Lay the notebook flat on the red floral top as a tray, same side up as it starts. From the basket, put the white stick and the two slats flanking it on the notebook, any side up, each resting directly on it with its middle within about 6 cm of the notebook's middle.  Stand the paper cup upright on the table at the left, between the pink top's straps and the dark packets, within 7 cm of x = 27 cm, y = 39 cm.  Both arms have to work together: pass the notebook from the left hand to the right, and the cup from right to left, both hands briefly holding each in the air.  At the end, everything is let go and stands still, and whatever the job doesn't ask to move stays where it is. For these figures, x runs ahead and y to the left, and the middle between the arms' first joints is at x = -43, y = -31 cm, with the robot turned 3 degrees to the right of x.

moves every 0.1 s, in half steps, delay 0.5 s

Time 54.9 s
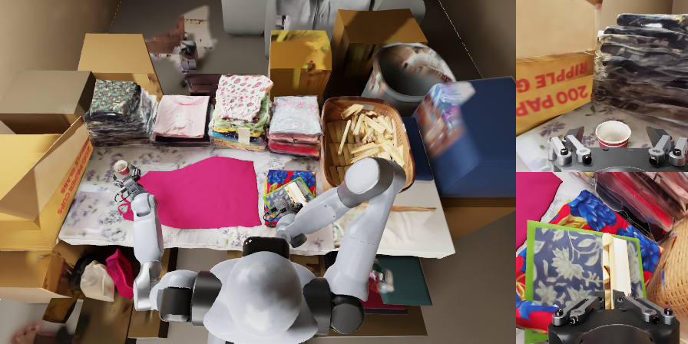C560 R549790386520573565580450532011e582659345 L344803435441530575579500562084e414784292

R504516502e540548519
R500510498500502502517
R498504500502500500517
R498500502502500500514
R500502500e528524502
Re536526501
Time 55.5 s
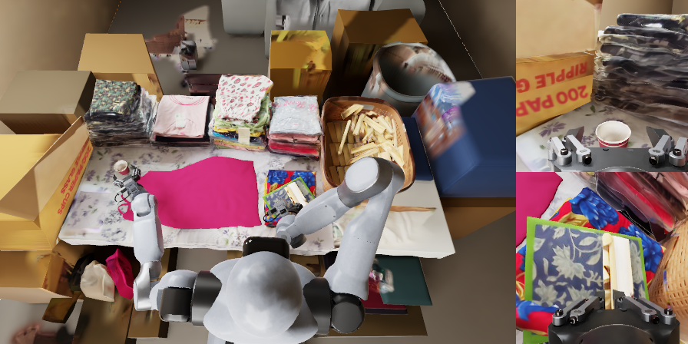C560 R549793386520573565580449532011e584663347 L344803435441530575579500562084e414784292

R500504498
R495480488
R492460477
R501438492
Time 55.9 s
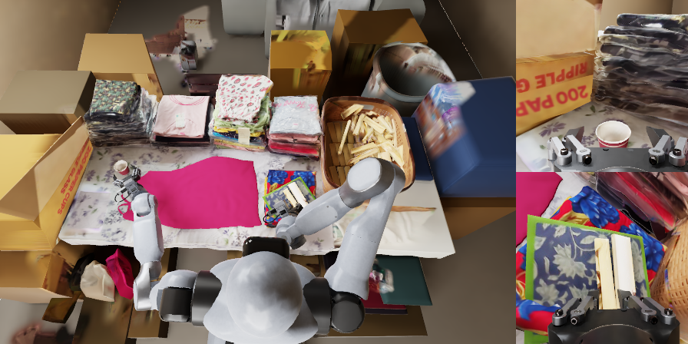C560 R549793387520572566580449532026e586666347 L344803435441530575579500562084e414784292

R515428515e564462441
R534412556e588458417
R546404581
R564394601
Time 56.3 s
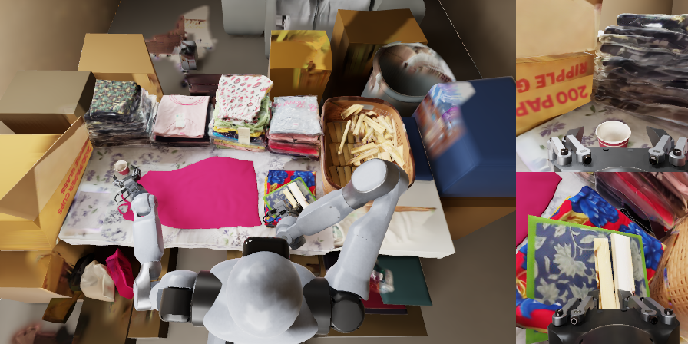C560 R548790384520573565580449531026e591665345 L344803435441530575579500562084e414784292

R570396601
R593416595504508506500
R615436590503512510500
R638468574501518512510
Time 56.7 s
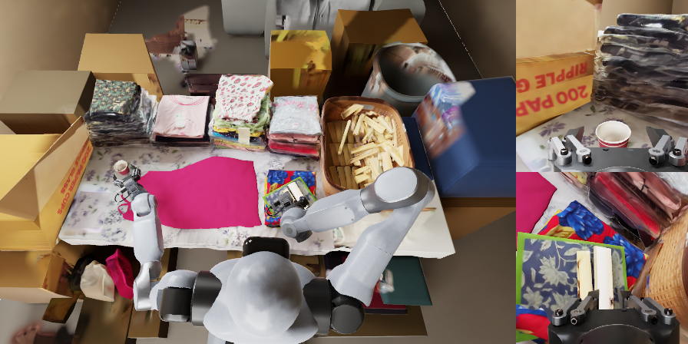C560 R553775391519574565580450534026e602657332 L344803435441530575579500562084e414784292

R645486565503520514510e558530445
R651500555501520514512e545526452
R655498556501520514507
R657500556499520514510
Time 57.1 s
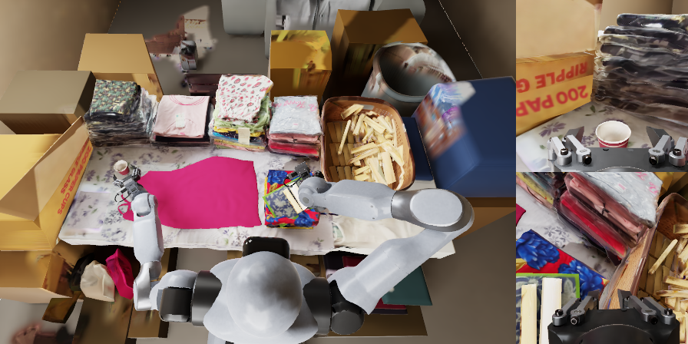C560 R573758411518574564584454530027e617655314 L344803435441530575579500562084e414784292

R657502554499520514507e519520489
R658504552499522514510e506510504
R662504552499522512507
R660520546499520512510
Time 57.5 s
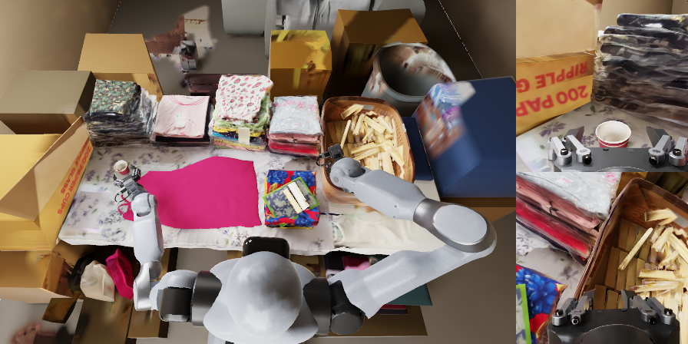C560 R599757423516576563591464520040e625660306 L344803435441530575579500562084e414784292

R661540538499518512507
R648578519496516506505e501536544
R635604506496512502500e500544548
R609626486494506500500
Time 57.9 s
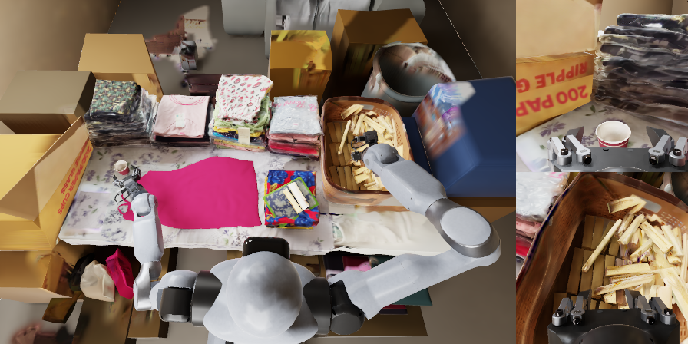C560 R623756433514578561596475510050e628663306 L344803435441530575579500562084e414784292

R600632476496506498500
R574608474496506498500
R554582476496504498500
R533542485
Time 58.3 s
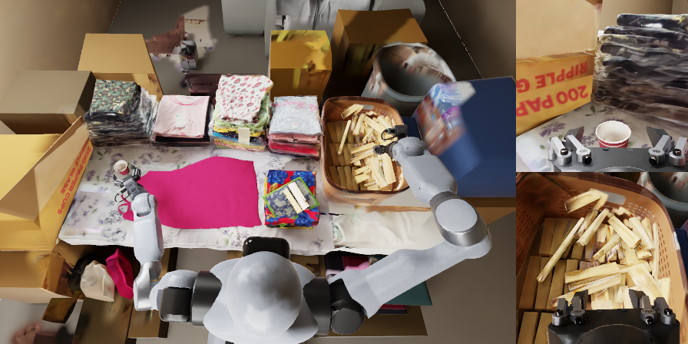C560 R647767440512579561598482503057e629670313 L344803435441530575579500562084e414784292

R523526484496504498500
R515514487
R515514487
R513516485
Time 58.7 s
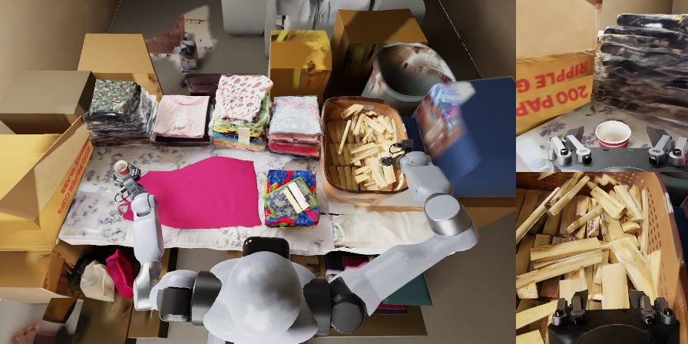C560 R660786439513579560598482502057e630679319 L344803435441530575579500562084e414784292

R513516485
R511512489
R506508494
R504504496
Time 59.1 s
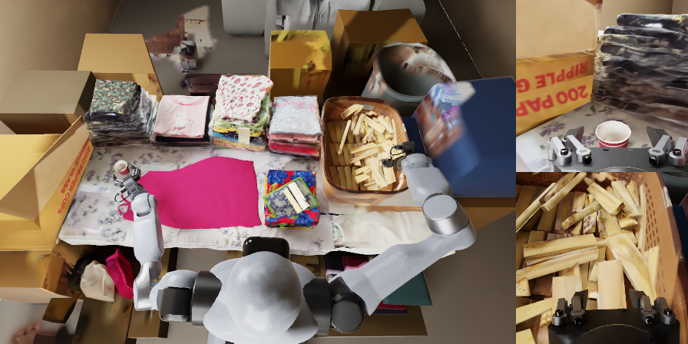C560 R661786439513579560598482502057e630680319 L344803435441530575579500562084e414784292

R504502498
hold
hold
hold
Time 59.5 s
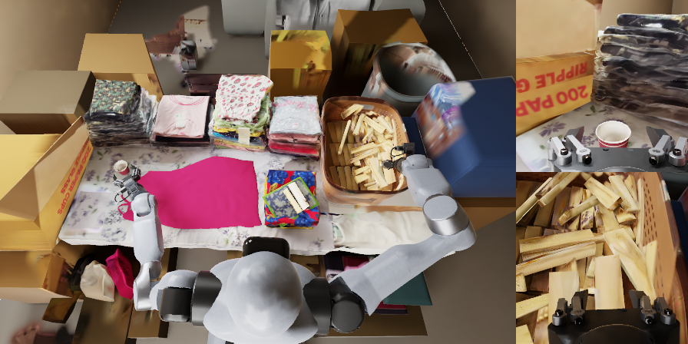C560 R662788438514579559598482501057e630681319 L344803435441530575579500562084e414784292

hold
R503516512
R506532522
R506540530
R508538531
R506528526
R503518518
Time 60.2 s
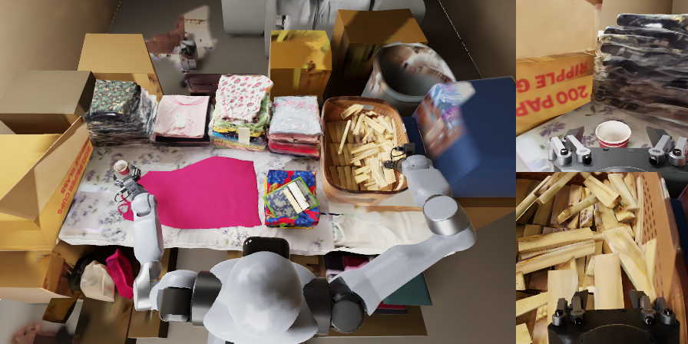C560 R663789438515580559598481501057e630682321 L344803435441530575579500562084e414784292

R501512514
R499512514
R499506510500500500478
R498500506502500500478
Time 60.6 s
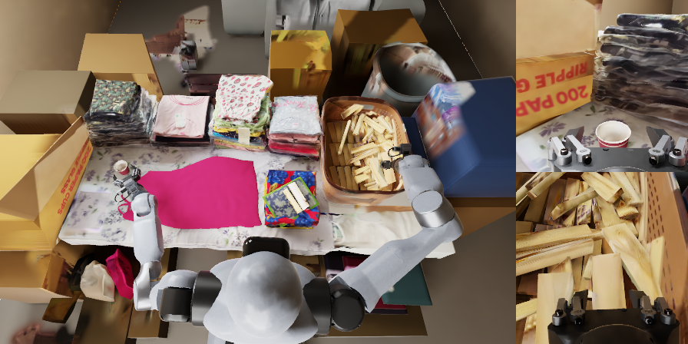C560 R665797443515580558598481501057e628688327 L344803435441530575579500562084e414784292

R496496504502500500484
R496498502500500500489
R496498502500500502489
R496498502500498502489
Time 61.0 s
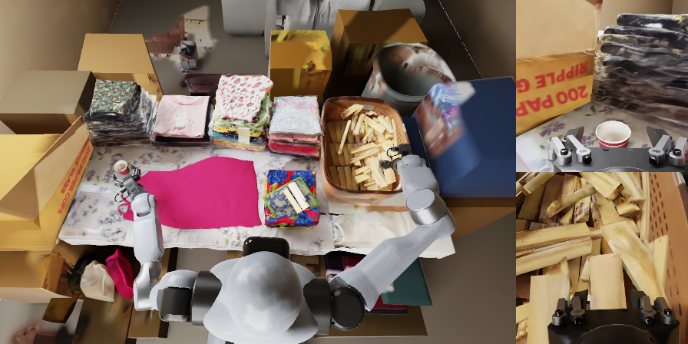C560 R665800445515580558598481501052e627690330 L344803435441530575579500562084e414784292

R498498502
hold
hold
hold
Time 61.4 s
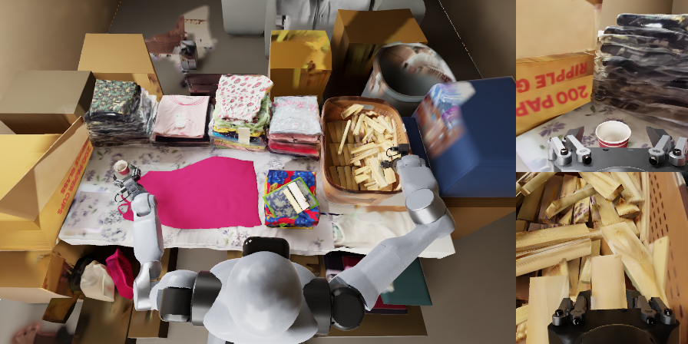C560 R665799445515580559598481500047e626691330 L344803435441530575579500562084e414784292

R496478496
R491456491
R483434491
R477430490498498500490
R454410496494494502490
R438390499492490503490
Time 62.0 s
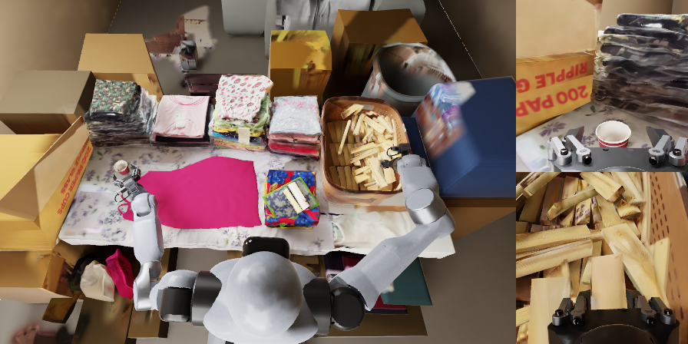C560 R664797445514580559598481502047e627688328 L344803435441530575579500562084e414784292

R418376502494488502490
R412376499492486503490
R392400480490484503490
R381418471492484501490
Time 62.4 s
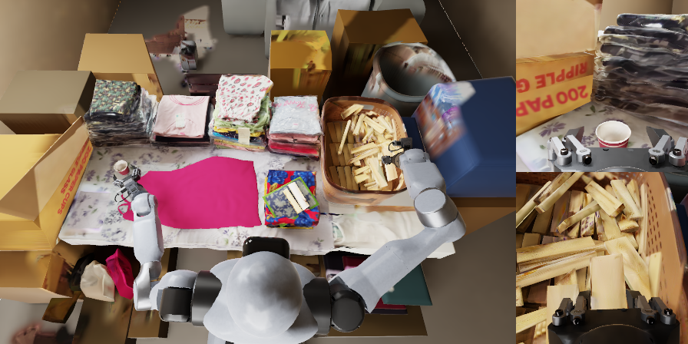C560 R658781443512582556598482504047e626678323 L344803435441530575579500562084e414784292

R368460450492484501490e463426467
R361482442494484498490e458428469
R364500430492484497490
R362504430492486499490
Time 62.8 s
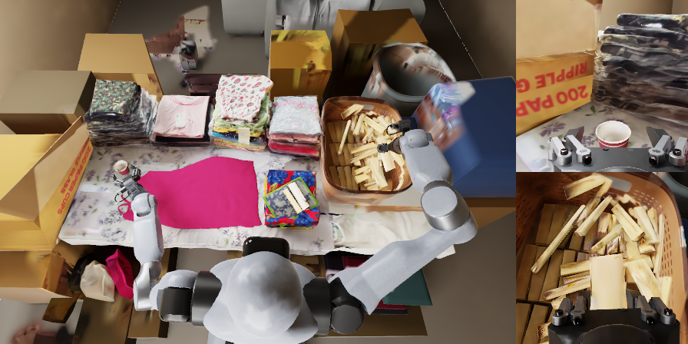C560 R639759441506585552598484515047e622664318 L344803435441530575579500562084e414784292

R358504431492484499490
R356500433492482499490e441442486
R358500433492484499490e427438489
R366502432492486497490
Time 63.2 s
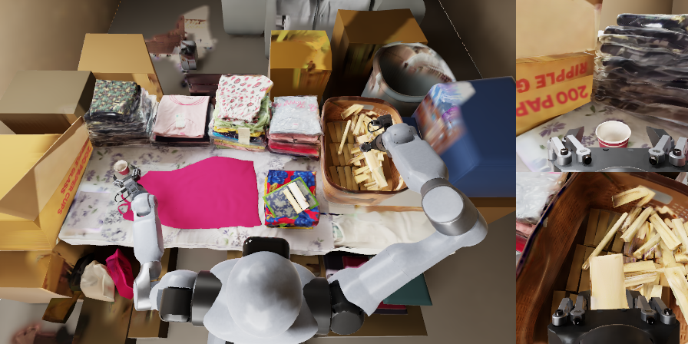C560 R613755430502587549596484525047e615652312 L344803435441530575579500562084e414784292

R368518432494486498490
R365526434494486498490e426460504
R375556433494490498490e420470524
R389574440498492498490
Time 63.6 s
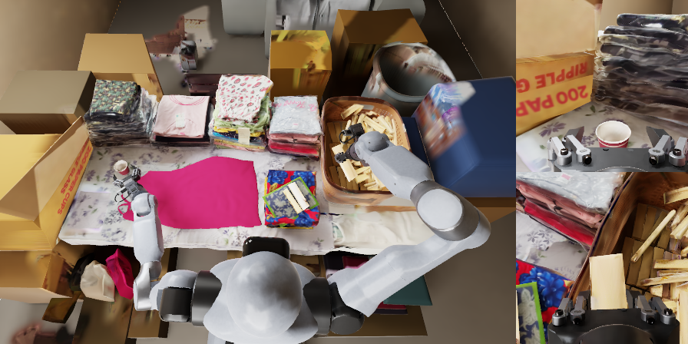C560 R584755418498590544592485535047e605643310 L344803435441530575579500562084e414784292

R399602437
R403610441
R410610445e491556591
R414606446e505574596
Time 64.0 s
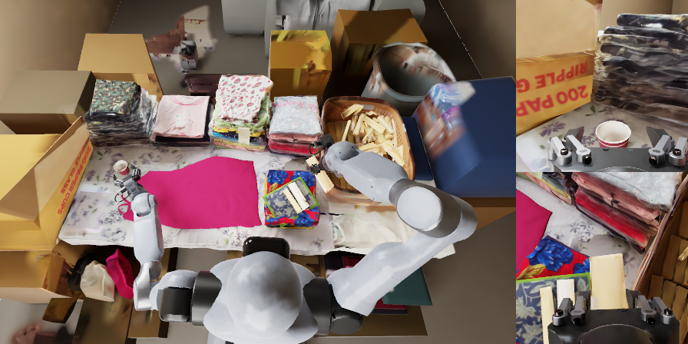C560 R561759408495590543590485541047e594638312 L344803435441530575579500562084e414784292

R429580457
R449556466
R477524486e514534527
R493510490e527524514
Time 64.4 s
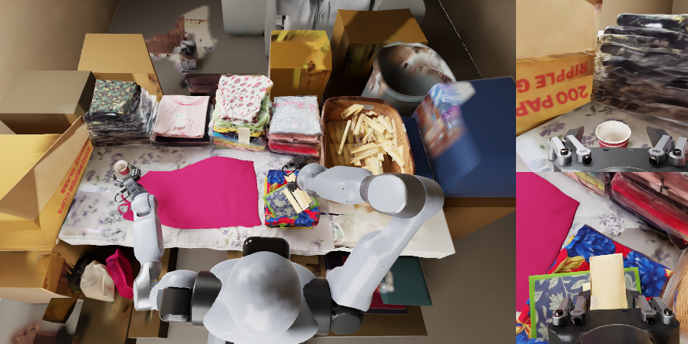C560 R543780399496590542589484543047e584641324 L344803435441530575579500562084e414784292

R498502496
hold
hold
hold
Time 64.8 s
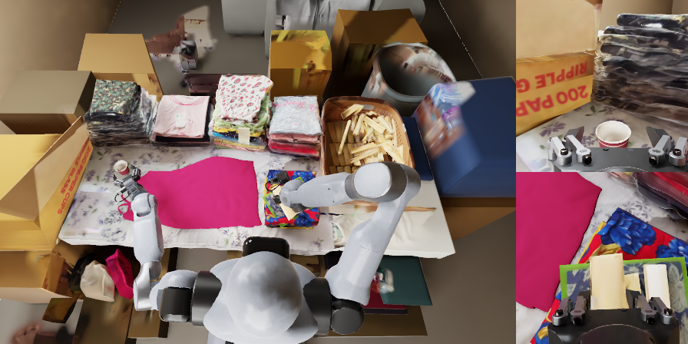C560 R532791393495591541589485544047e584650336 L344803435441530575579500562084e414784292

R500510498
R500518498
R502518498e533536516
R502514500e541538515
R496508500500500502514
R496504500500500502511
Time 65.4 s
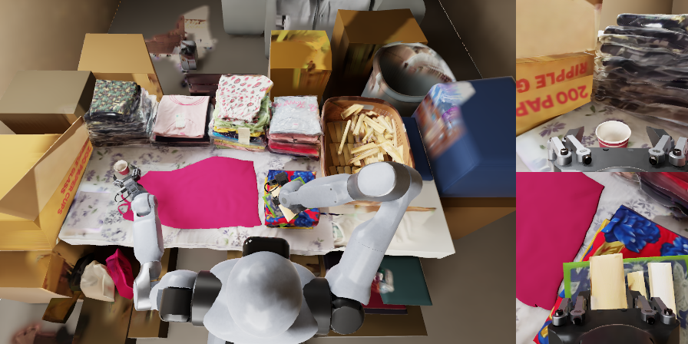C560 R532793392494591541589486544047e588654338 L344803435441530575579500562084e414784292

R498502498500500502509
Re520516502
R499482490e529506490
R501462484
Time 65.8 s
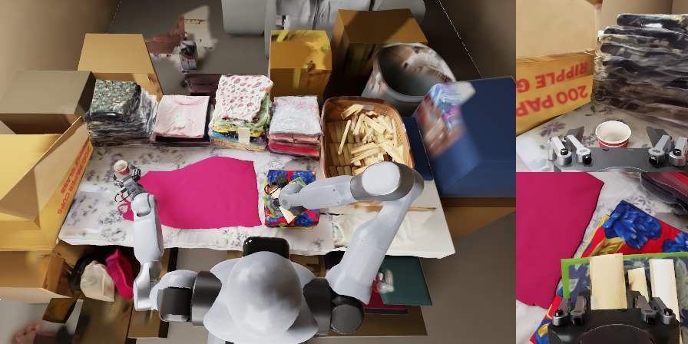C560 R533795392495591541589485544052e591658340 L344803435441530575579500562084e414784292

R503440484500500500506
R505432484502500500506
R511412483502500500523e549472436
R514398479502500500520e558472423
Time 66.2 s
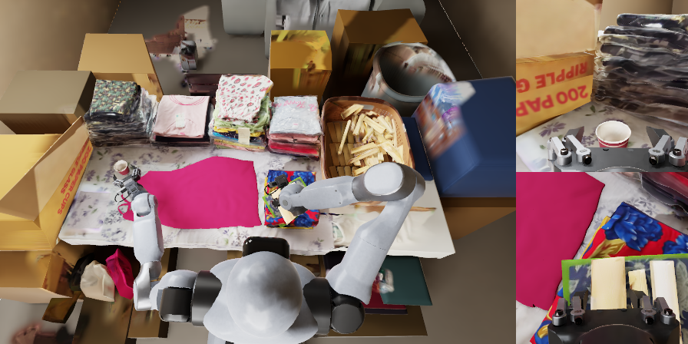C560 R533794392494591541589486544057e594658338 L344803435441530575579500562084e414784292

R509412489504500502523
R507436491502498500513
R506470496500500500507
R500486502
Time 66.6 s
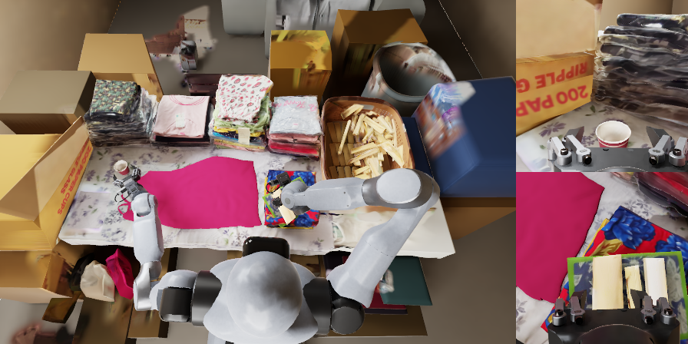C560 R535779387495591540589486543072e600652328 L344803435441530575579500562084e414784292

hold
hold
hold
hold
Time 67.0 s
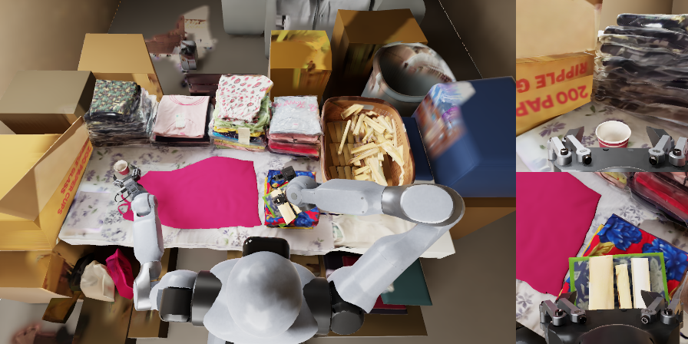C560 R536768385494591541589486543089e605649320 L344803435441530575579500562084e414784292

hold
hold
hold
hold
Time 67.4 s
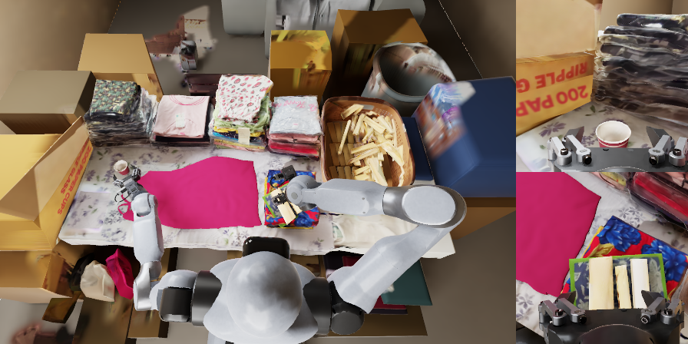C560 R536768385494591541589486543089e606649319 L344803435441530575579500562084e414784292

hold
hold
hold
hold
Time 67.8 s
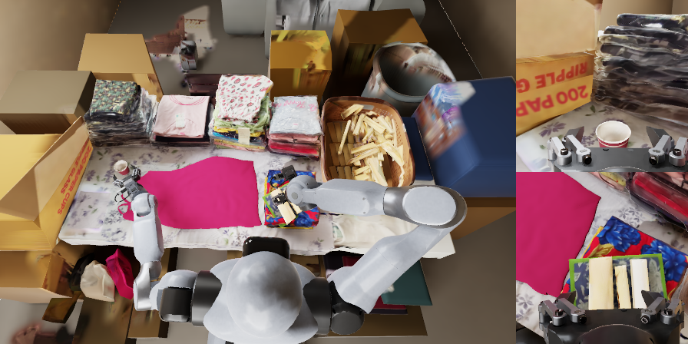C560 R536768385494591541589486543089e606649319 L344803435441530575579500562084e414784292

hold
hold
hold
hold
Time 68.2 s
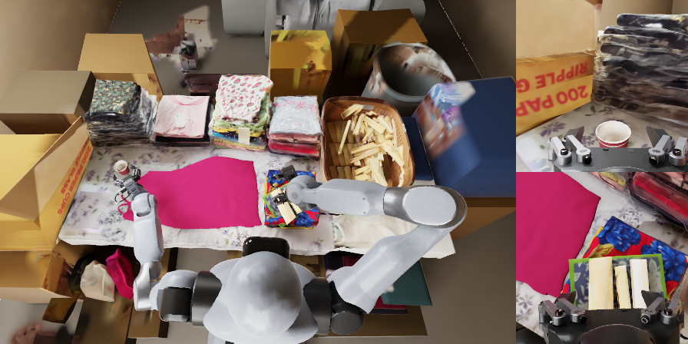C560 R536768385494591541589486543089e606649319 L344803435441530575579500562084e414784292

done
